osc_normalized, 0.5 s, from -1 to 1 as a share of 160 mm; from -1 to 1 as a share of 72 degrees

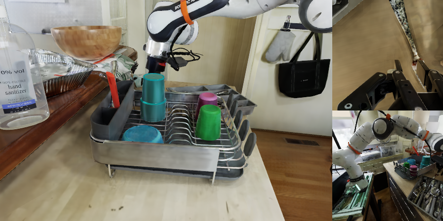R 780 -90 58, 8 18 -98, -4 98 18, 27. Camera 422 630 405, 33 -83 -44, -92 -39 4

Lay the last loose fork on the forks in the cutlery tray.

[-0.001, 0.001, 0.002, 0.000, 0.000, 0.000, 0.37]
